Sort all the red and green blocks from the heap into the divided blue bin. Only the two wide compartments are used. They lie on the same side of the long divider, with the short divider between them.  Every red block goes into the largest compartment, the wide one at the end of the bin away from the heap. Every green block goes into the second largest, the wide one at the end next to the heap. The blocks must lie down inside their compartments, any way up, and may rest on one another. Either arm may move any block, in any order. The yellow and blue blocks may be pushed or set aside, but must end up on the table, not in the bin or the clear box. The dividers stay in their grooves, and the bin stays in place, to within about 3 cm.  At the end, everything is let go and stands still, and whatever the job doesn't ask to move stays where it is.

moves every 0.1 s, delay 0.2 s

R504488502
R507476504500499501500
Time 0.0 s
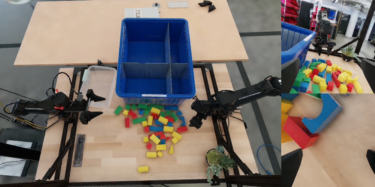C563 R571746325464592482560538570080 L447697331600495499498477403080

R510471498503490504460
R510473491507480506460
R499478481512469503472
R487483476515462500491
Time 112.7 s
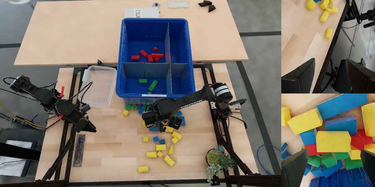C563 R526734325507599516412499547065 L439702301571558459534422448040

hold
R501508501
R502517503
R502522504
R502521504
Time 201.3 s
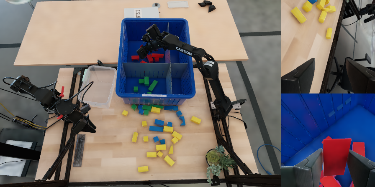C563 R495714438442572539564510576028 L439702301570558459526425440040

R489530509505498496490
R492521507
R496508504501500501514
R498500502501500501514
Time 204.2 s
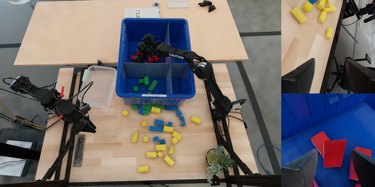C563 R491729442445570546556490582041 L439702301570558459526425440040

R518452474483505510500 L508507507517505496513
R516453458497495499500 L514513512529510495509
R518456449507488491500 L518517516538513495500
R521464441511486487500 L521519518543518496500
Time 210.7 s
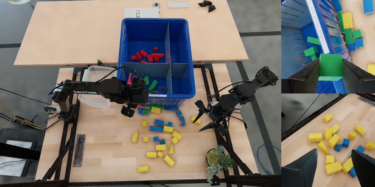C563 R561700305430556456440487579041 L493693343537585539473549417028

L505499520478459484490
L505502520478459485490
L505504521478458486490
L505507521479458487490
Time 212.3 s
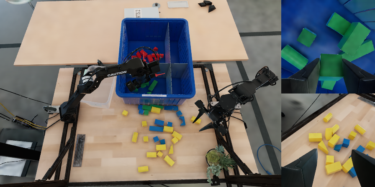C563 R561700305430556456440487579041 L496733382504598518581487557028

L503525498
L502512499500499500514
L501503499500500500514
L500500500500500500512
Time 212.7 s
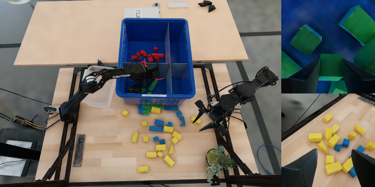C563 R561700305430556456440487579041 L496747381501599514577490563029

hold
hold
hold
hold
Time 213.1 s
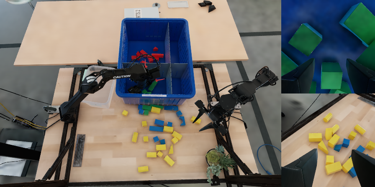C563 R561700305430556456440487579041 L496747381501599514577490563041

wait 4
L497487501
L495474501
L497454499503504498500
L499441497505508496500
R492505504508500498460 L498434490502509492500
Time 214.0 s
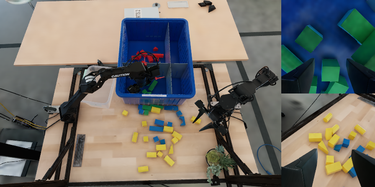C563 R561700305430556456440487579041 L495740381502599514577490563041

R484510508517500495460 L494433486498506489500
R473517514528498491472 L483440476499505489500
R465523518535496487492 L473446468501506490500
R458528522539492483500 L465457459504510491500
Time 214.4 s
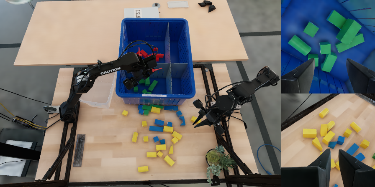C563 R557701307432564465439477576004 L493714377514598516581479555041

R455530523540488481500 L461464456506512491500
R451531526538485479500 L458476452506516491500
R449532526536482478500 L456486449506519492500
R446533528533480477500 L457498445505524491500
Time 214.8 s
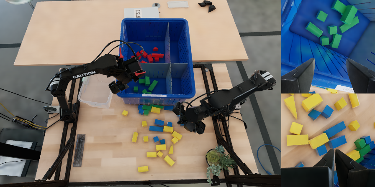C563 R539713314453588500423458548000 L480697360529594518584466541041

R445534527530478477500 L457504444504527490500
R444534527526478479500 L457510444502530488500
R445533527523478481500 L457511444501531486500
R451529524518481484500 L458512444498532482500
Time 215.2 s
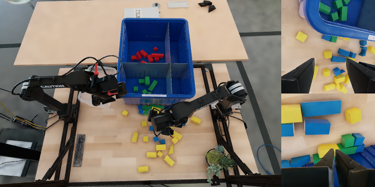C563 R517727324476592531404473506000 L464695337547588511587452509041

R458526521514484487500 L458512444496533480500
R468519516510489492500 L462511451494530481500
R477513511508492494500 L467509457492527483500
R489507505504496497500 L476507469493520487500
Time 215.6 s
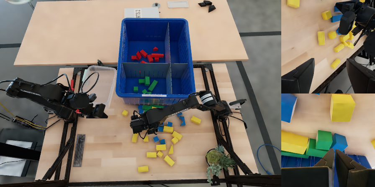C563 R499739332484587547403495477000 L448699314566573483569432475041

R496502502 L481505477495515490500
L490502489497508495500
L497501496499503498500
hold
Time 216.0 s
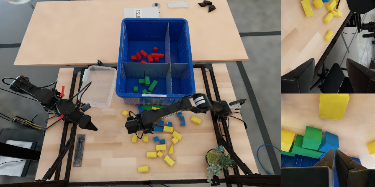C563 R494742334484585551404499472000 L439702302570559460548419465041

hold
hold
hold
R499508501
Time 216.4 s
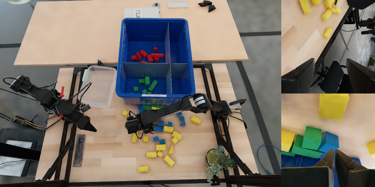C563 R494742334484585551404499472000 L439702301570558458546419465041

R498516502
R499521502
R499521502
R499519502
R499519502
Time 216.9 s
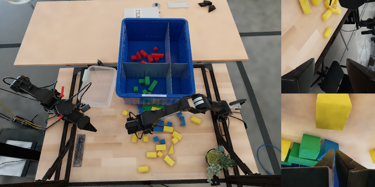C563 R494748335484585551404499472000 L439702301570558458546419465041

R505511505
R511504508
R513501509
R512501508
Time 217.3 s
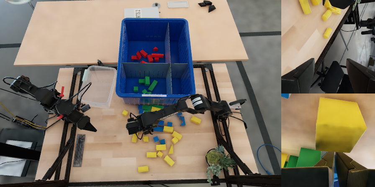C563 R495753336485585551404499472000 L439702301570558458546419465041

R512500506
R513500505
R511501504
R510501505
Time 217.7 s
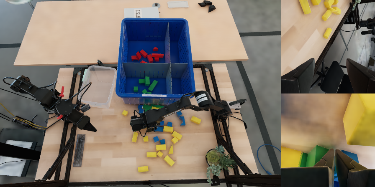C563 R500753339484585550404499472000 L439702301570558458546419465041

R506500508
R502501509
R497501512
R494501515
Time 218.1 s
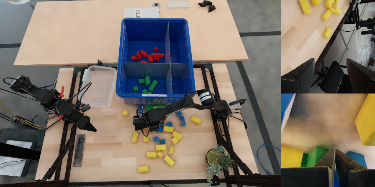C563 R502753339483586549404497471000 L439702301570558458546419465041

R491500515
R489499514
R489499512
R491500510
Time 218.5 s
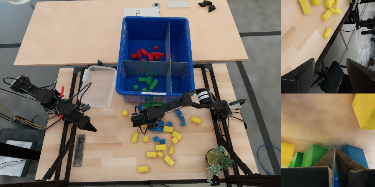C563 R499753343483586549404497471000 L439702301570558458546419465041

R490500505
R488500500
R487500500
R486500500
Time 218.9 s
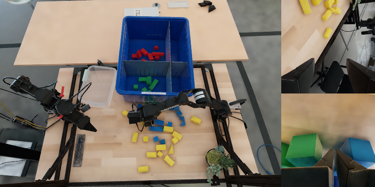C563 R495753347484585550404499472000 L439702301570558458546419465041

R487500500
R488501500
R496491494
R505481489
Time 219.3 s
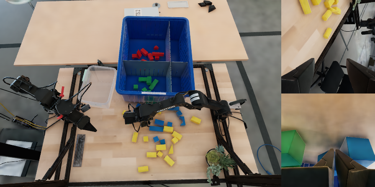C563 R490753346484585550404499472000 L439702301570558458546419465041

R508476484498500499540
R507473483497501499540
R517479485492503498531
R527487486489504498511
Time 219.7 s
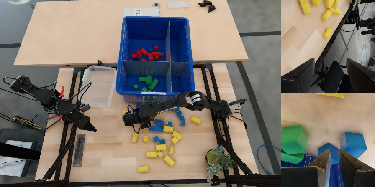C563 R491746342485586549404500472019 L439702301570558458546419465041

R535496488489504498500
R537498490491503498500
R532499492494502498500
R525501494495502499500
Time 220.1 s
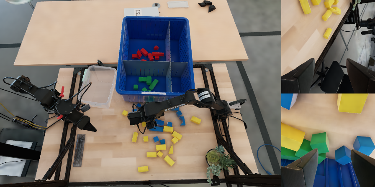C563 R502741337490592538403499477040 L439702301570558458546419465041

R513501497
R504501499
hold
hold
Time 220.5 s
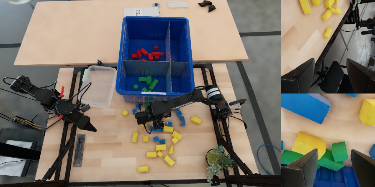C563 R510741335492594533402499479040 L439702301570558458546419465041

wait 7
R497499503506491501500
R494499506511483503500
R493500507513481504500
R494500506512484504500
R497500504507491502500
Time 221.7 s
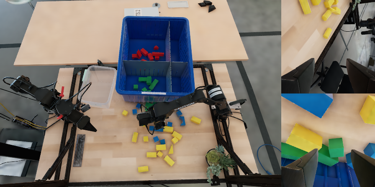C563 R509740336484590540406499465040 L439702301570558458546419465041

R499500501502497500500
hold
hold
hold
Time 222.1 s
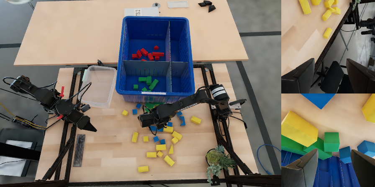C563 R508740338477586545411500455040 L439702301570558458546419465041

hold
R498505503500500500508
R497511506500500500508
R497514507500500500494
R497514506500499499490
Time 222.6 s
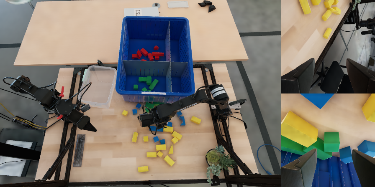C563 R507741338477586545411499455045 L439702301570558458546419465041

R497513507500499499493
R497514507
R497514506
R498514507
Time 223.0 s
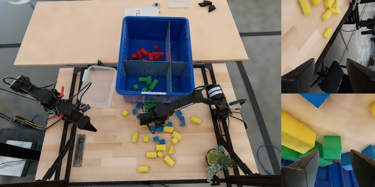C563 R506747341477587544411500455038 L439702301570558458546419465041

R498512506
R498511506
R499507503500500500475
R501503502500500500475
